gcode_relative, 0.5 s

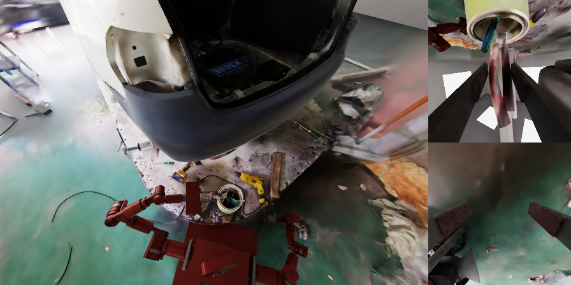R 376 -400 -307, 2 2 -100, 2 -100 -2, 94. L 356 94 247, 33 -89 -31, 94 32 8, 36. Base. Head 28 24. Camera 177 53 1093, 53 12 -84, 22 -98 -1

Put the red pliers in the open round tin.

T2 G91 G1 X6.1 Y-18.0 Z-18.6 A8.7 B6.5 C-0.5 S0.0
